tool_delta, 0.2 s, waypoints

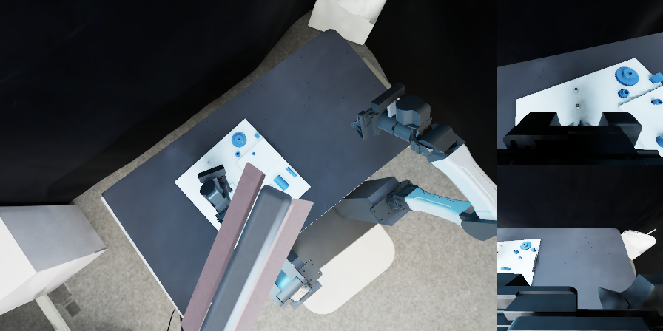R 371 844 266, -44 67 59, 80 0 60, 74. L -119 1048 79, -26 69 67, 93 1 35, 23. Camera 1075, 0 99 13, 100 0 0

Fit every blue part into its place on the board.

R499500500500500500500 L496504503499500500499
